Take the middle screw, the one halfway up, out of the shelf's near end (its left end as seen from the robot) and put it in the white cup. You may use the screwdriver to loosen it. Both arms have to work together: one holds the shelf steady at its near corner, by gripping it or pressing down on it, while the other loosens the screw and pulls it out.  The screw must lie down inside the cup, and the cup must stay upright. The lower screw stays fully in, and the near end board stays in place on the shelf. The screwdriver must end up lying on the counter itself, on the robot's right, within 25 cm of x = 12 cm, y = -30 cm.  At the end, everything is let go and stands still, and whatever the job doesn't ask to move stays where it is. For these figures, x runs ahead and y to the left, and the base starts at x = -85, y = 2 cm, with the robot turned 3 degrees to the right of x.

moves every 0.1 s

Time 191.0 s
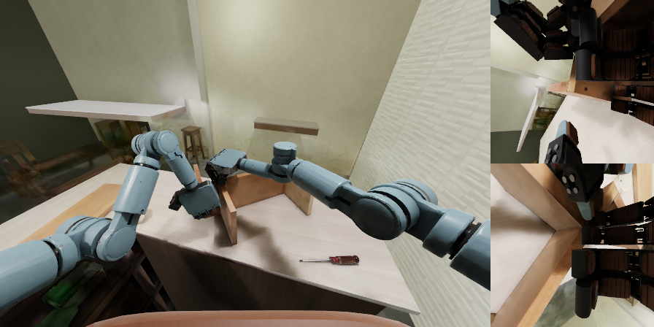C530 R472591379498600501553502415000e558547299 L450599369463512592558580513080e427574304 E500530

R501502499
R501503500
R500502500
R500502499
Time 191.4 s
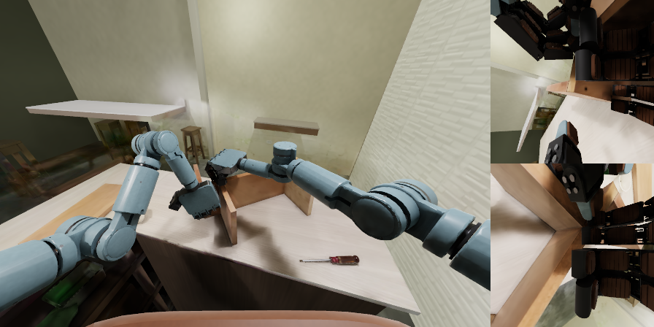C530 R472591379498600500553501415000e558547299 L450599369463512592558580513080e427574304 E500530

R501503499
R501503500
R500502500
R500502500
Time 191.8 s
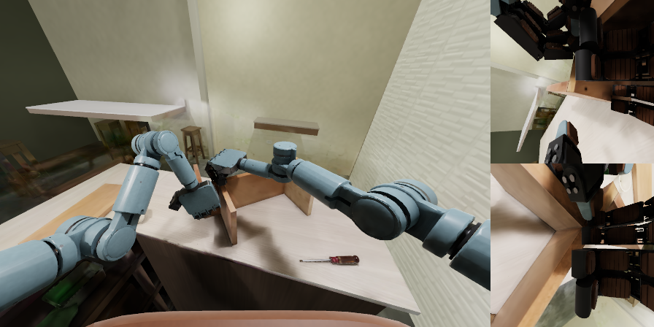C530 R472591379498600500553501416000e558547299 L450599369463512592558580513080e427574304 E500530

R501503499
R501503499
R501502500
R501502500
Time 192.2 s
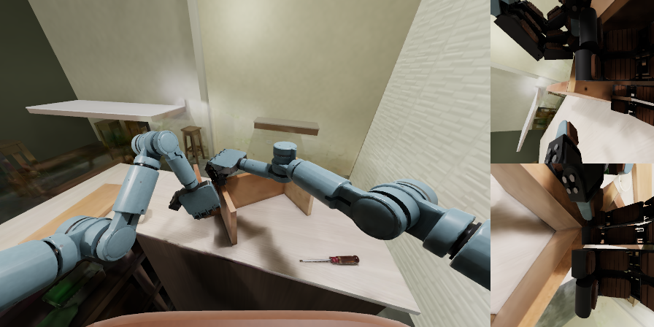C530 R472591379498600500553501415000e558547299 L450599369463512592558580513080e427574304 E500530

R501503499
R500503500
R500502500
R501502499
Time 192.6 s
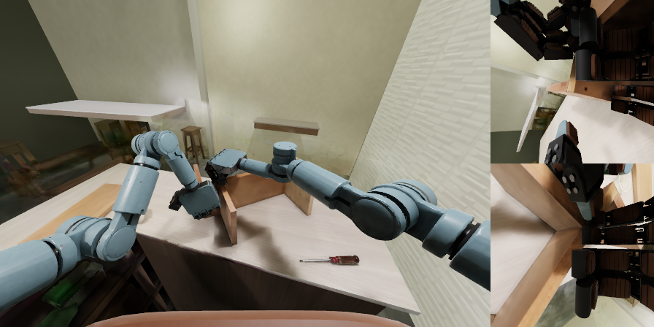C530 R472591379498600500553501416000e558547299 L450599369463512592558580513080e427574304 E500530

R501502499
R501503500
R500502500
R500502500
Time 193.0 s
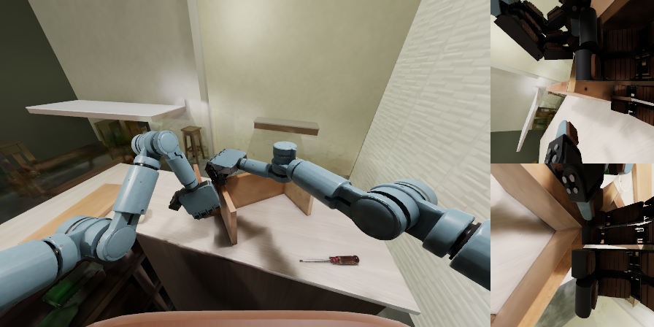C530 R472591379498600500553501416000e558547299 L450599369463512592558580513080e427574304 E500530

R501503499
R501502499
R500502499
R500503500
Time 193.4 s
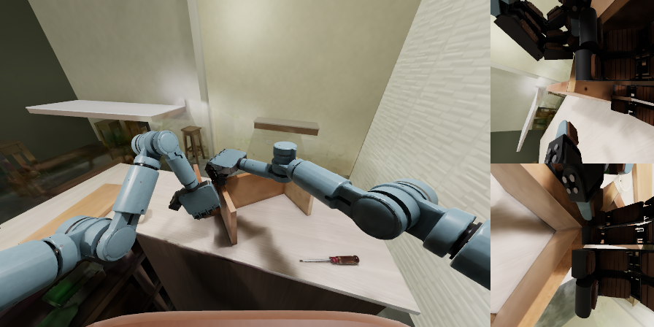C530 R472591379498600500553501415000e558547299 L450599369463512592558580513080e427574304 E500530

R501503500
R501502500
R501502499
R501503499 L500500499
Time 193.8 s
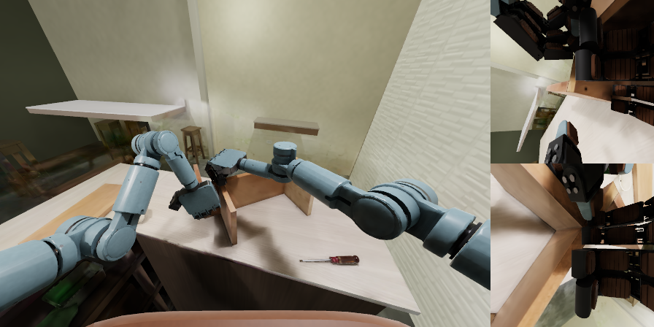C530 R472591379498600501553502415000e558547299 L450599369463512592558580513080e427574304 E500530

R501502500
R500502500
R500503500
R501503499
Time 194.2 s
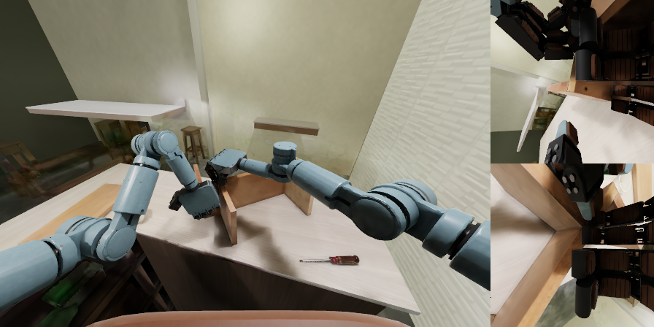C530 R472591379498600501554501416000e558547299 L450599369463512592558580513080e427574304 E500530

R501502499
R501502500
R501503500
R500503499
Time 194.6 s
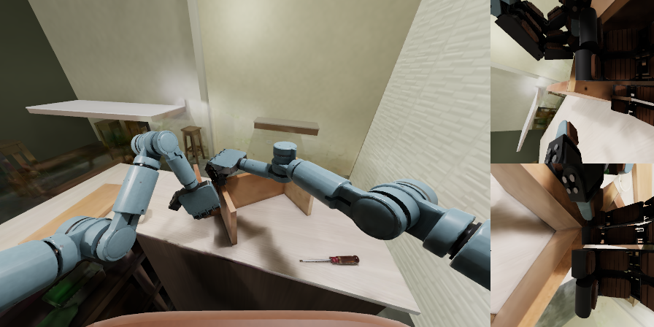C530 R472591379498600501553501415000e558547299 L450599369463512592558580513080e427574304 E500530

R500502499
R501502500
R501503500 L501500499
R501502500
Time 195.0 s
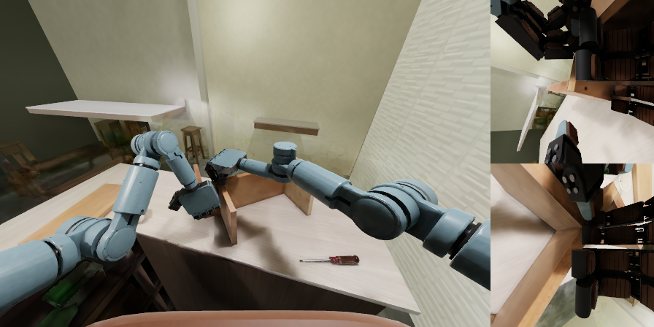C530 R472591379498600500553501415000e558547299 L450599368463512592558580513080e427574304 E500530

R500502499
R500503499
R501502500
R501502500
R501503500
R501503500
R500502499
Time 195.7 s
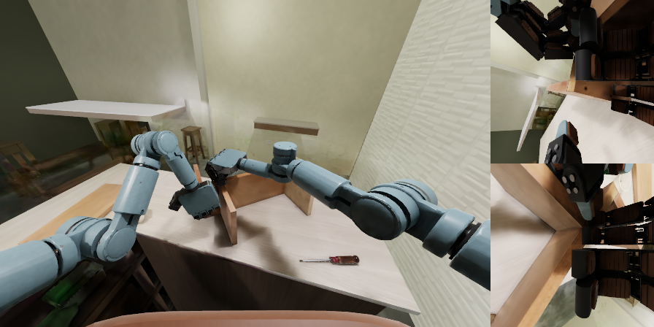C530 R472591379498600500553501416000e558547299 L450599368463512592558580513080e427574304 E500530

R500502499
R501502500
R501503500
R501502500 L500500500501499500493
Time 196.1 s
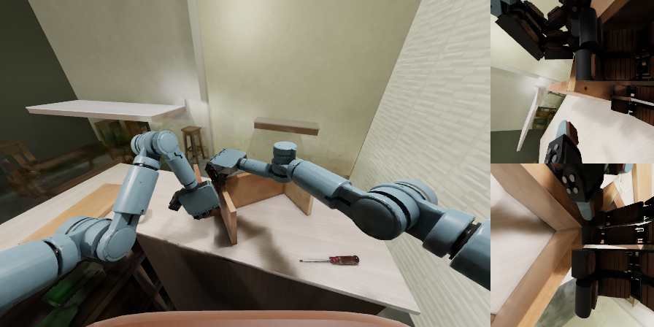C530 R472591379498600500553501416000e558547299 L450599368463511592558580514079e427574304 E500530

R501502499 L501500500501498500493
R500503499
R500503500 L501499500500498500500
R500502500 L500500501
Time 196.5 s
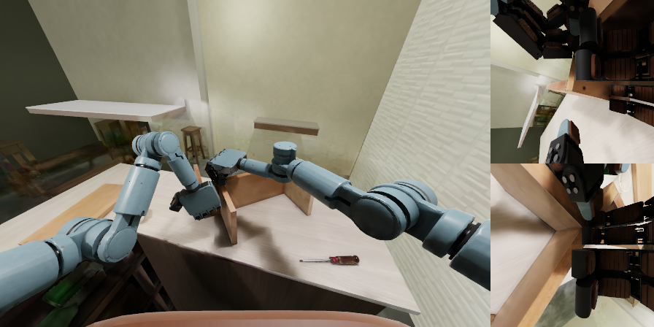C530 R472591379498600500554501416000e558547299 L451600368461512591558580514074e428574304 E500530

R501502499 L499500502
R501502499 L499500502
R501502500 L499500502
R501503500
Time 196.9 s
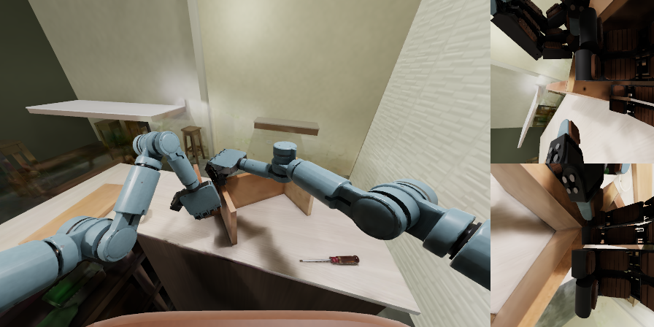C530 R472591379498600500553501415000e558547299 L451600368461512591558580514074e428574304 E500530

R500503500
R500502499
R501503499
R501502500
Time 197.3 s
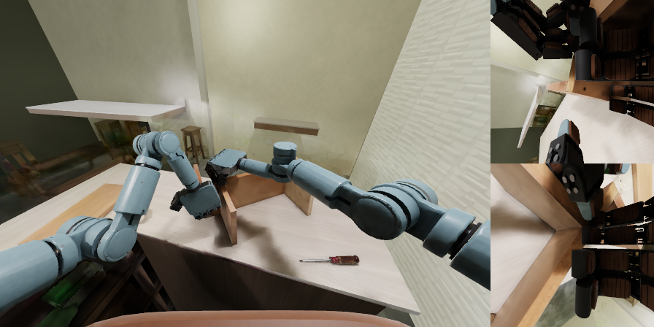C530 R472591379498600501553501415000e558547299 L451600368461512591558580514074e428574304 E500530

R501502500
R501503500
R500503499
R500502499 L501500500
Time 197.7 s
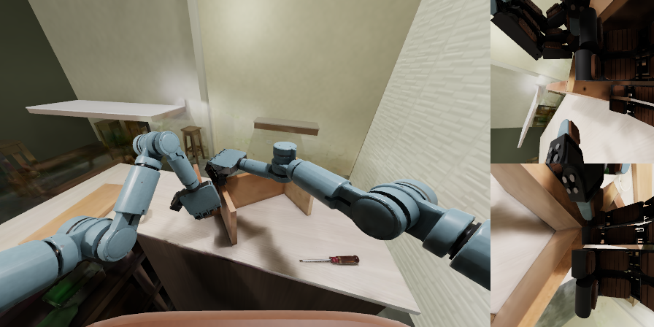C530 R472591379498600501553501415000e558547299 L451600368461512591558580514074e428574304 E500530

R501502500 L502501501
R501502500 L502501501
R500502499 L502501501
R500503499 L502501501
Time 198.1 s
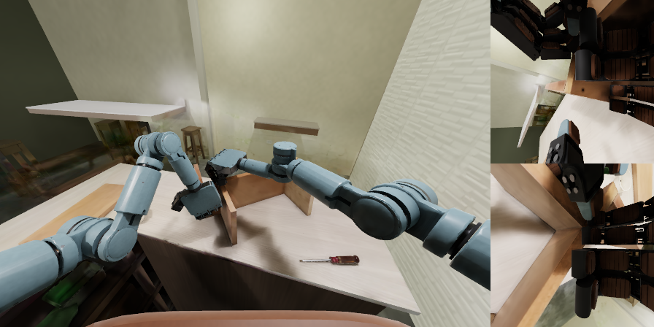C530 R472591379498600501553501415000e558547299 L451600369461512591558580514073e428574304 E500530

R501503500 L502501501
R501502500
R501502499
R500502499
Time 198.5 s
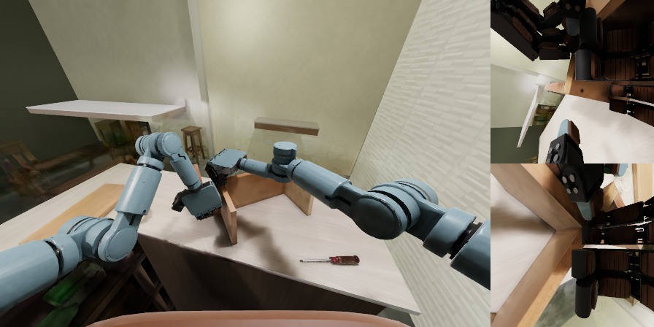C530 R472591379498600501553501415000e558547299 L452601369461512591558580514072e428574304 E500530

R500503499
R501503500
R501502500
R500502500
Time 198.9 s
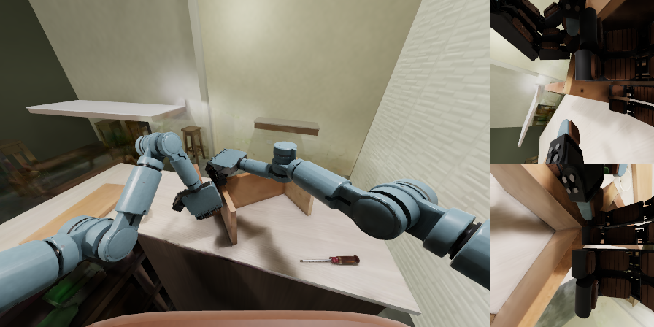C530 R472591379498600500553501415000e558547299 L452601369461512591558580514072e429574304 E500530

R500502500
R501503499
R501503499
R501502500
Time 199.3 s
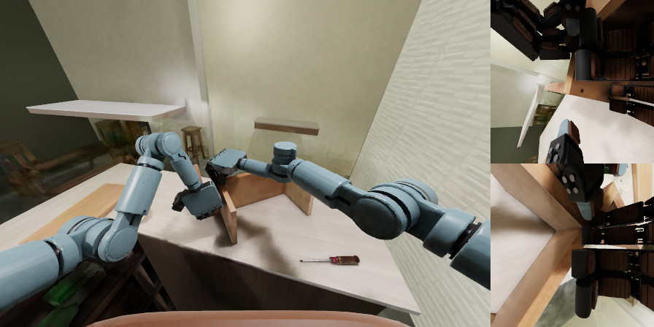C530 R472591379498600501553501415000e558547299 L452601369460512591558580514072e429574304 E500530

R501502500
R500503499
R500502499
R501502500 L500500497
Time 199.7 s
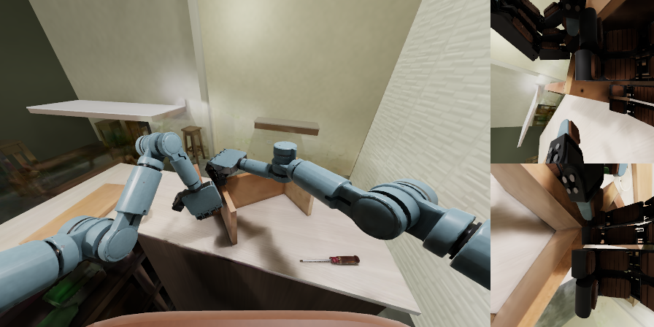C530 R472591379498600500553501415000e558547299 L452600369460512591558580515073e429574304 E500530

R501503500 L501500493
R500503499 L501496493506498501510
R500502499 L500493494511497503510
R501502500 L500493494511497504514
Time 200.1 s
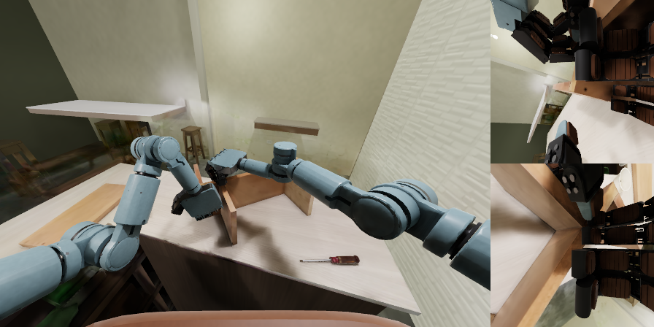C530 R472591379498600500553501415000e558547299 L451598367457501590555580525083e429579302 E500530

R501502500 L500493494511497504511
R501503500 L500492494511497504514
R501503500 L500492493511497503511
R501502499 L500491495507498502514
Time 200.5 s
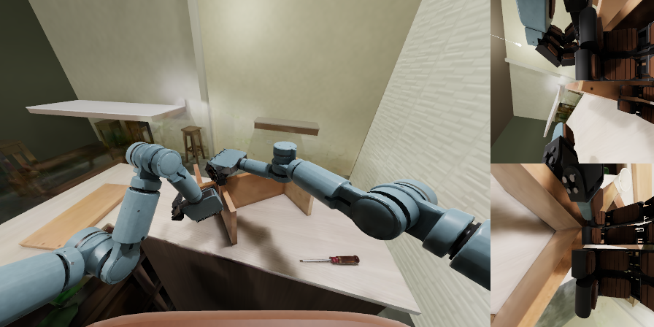C530 R472591379498600501553501415000e558547299 L451594364454485587549577540101e429585299 E500530

R500502499 L499490497504498501511
R500502500 L498489498503498501515
R501503500 L498489499503499501511
R501503500 L499495500
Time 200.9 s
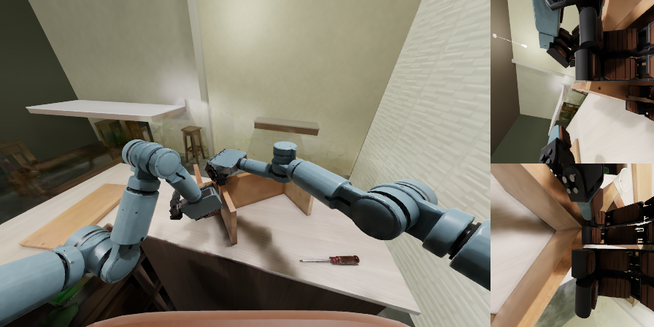C530 R472591379498600500554501416000e558547299 L450591363453480586547577544116e429584300 E500530

R501502499 L500501500500500499496
R501502499
R501502500 L500502501
R500503500 L500502501499500500500
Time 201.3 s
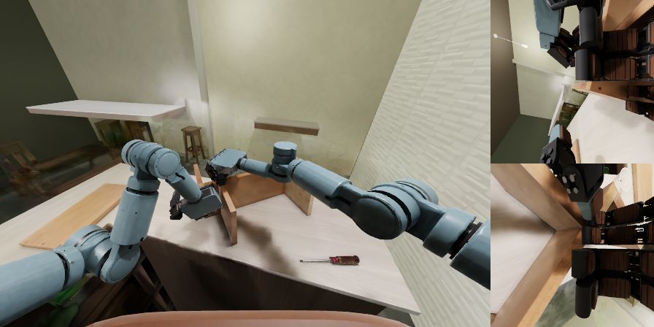C530 R472591379498600500553501415000e558547299 L450591363453480586548577543114e429584300 E500530

R500503500 L500502500
R501502499 L500501500499500499500
R501502499 L501502501
R500502500 L500502501
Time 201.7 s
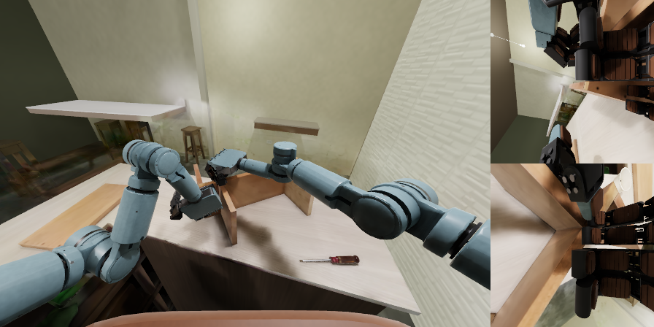C530 R472591379498600500553501415000e558547299 L450592363453482587548577542114e429584300 E500530

R500503500
R501503500
R501502500
R501502499
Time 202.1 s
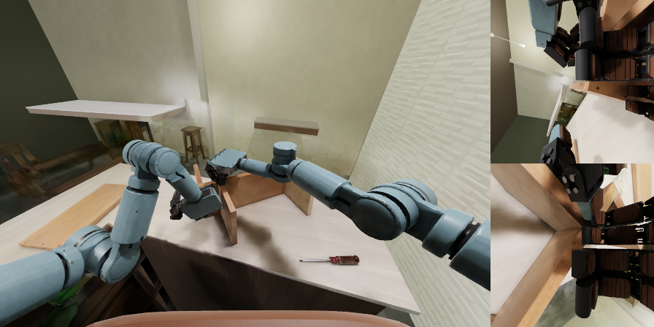C530 R472591379498600500553501416000e558547299 L450592363453482587548577542114e429584300 E500530

R501502499
R501503500
R500503500
R500502499
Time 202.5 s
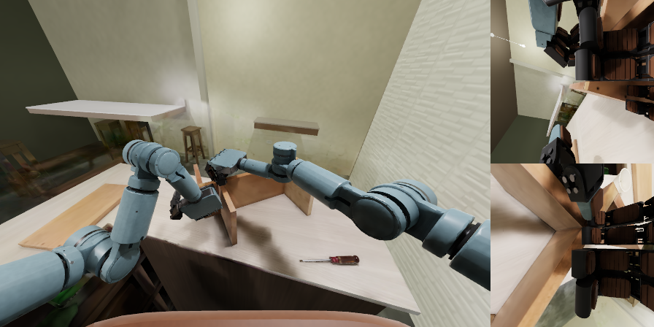C530 R472591379498600500554501416000e558547299 L450592363453482587548577542114e429584300 E500530

R501502499
R501502500
R500502500
R500503499
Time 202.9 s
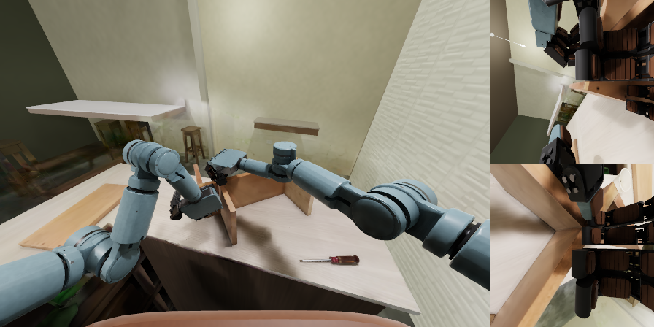C530 R472591379498600500554501416000e558547299 L450592363453482587548577542114e429584300 E500530

R501503499
R501502500
R501502500
R501502499
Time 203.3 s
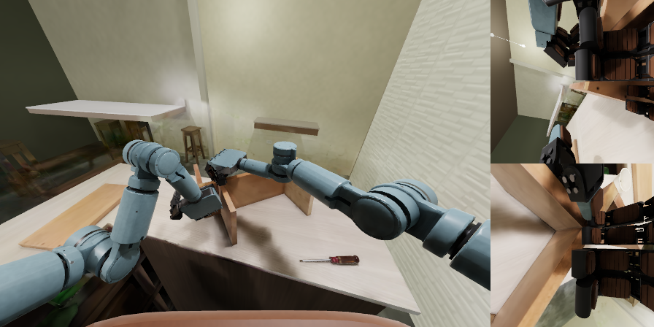C530 R472591379498600501553501415000e558547299 L450592363453482587548577542114e429584300 E500530

R500502499
R500503500
R501503500
R501502499
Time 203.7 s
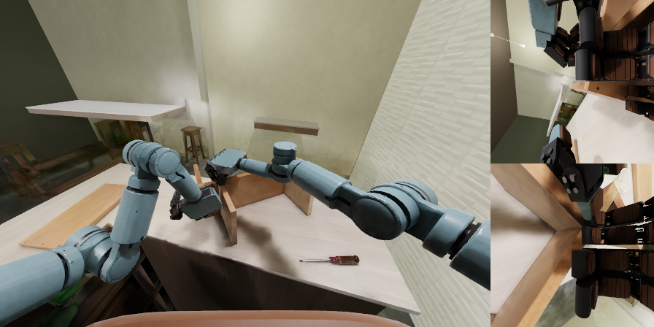C530 R472591379498600501554501416000e558547299 L450592363453482587548577542114e429584300 E500530

R501502499
R500503500
R500503500
R501502500
